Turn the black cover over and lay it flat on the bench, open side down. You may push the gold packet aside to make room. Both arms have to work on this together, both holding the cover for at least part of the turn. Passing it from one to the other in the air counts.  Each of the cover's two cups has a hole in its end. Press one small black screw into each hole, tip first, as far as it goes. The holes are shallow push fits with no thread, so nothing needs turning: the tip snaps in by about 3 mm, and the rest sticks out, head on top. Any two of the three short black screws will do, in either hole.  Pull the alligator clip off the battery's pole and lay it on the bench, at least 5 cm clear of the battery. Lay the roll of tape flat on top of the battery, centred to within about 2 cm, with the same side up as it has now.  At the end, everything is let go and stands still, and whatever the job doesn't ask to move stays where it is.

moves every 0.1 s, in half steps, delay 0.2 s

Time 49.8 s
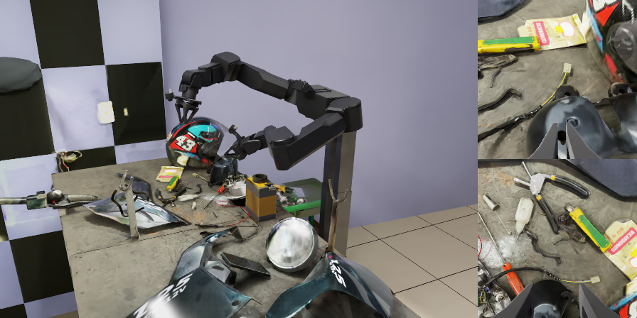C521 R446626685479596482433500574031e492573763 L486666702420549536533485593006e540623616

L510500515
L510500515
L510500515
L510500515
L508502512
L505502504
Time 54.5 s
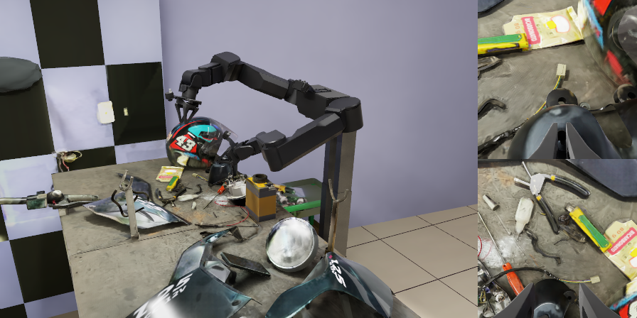C521 R446626685479596482433500574031e492573763 L479675708421548537535488593006e534627624

L515544502499500491496
L515544502498500489496
L515542502498500489496
L500500500500500500496
hold
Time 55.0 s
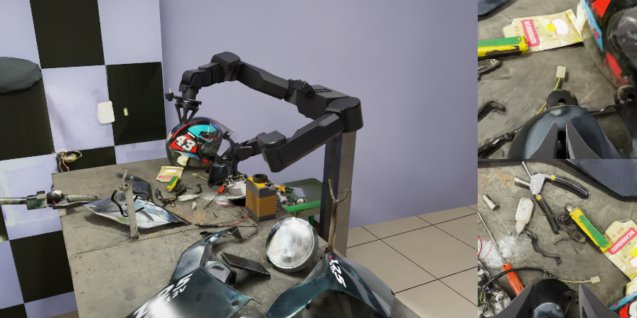C521 R446626685479596482433500574031e492573763 L479675709420547537536488593006e534628624

L502504499
L503506501
L504508500
L504512500
L507516500498500494496
L509520499500500493496
L509518499
L512524500500500493496
L513528499499500491496
L513528499499500491496
L516534499500500488496
L518538498499500487496
L518538498499500487496
L522544498499500487496
L525548498499500484496
L525548498499500484496
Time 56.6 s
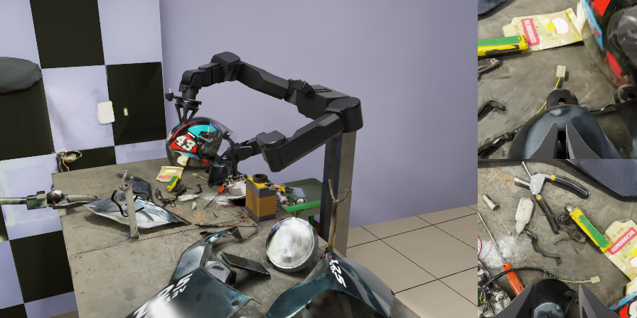C521 R446626685479596482433500574031e492573763 L479675709420547537536488593006e534628624

L527554497498500482496
L529560498497500481496
L529558498497500481496
L500500500500500500496
hold
L502504499
L504508500
L504506500
L503504501
L502502499
L502498499
L500496500
L499494498
L499492498
L499490498
